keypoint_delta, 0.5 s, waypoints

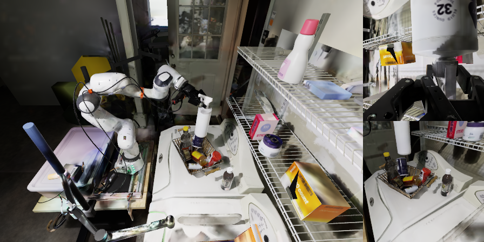R 141 531 813, 75 41 -52, 57 -1 82, 33. Camera 1004, 0 63 78, 100 0 0

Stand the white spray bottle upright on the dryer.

R467492459496490497463491440
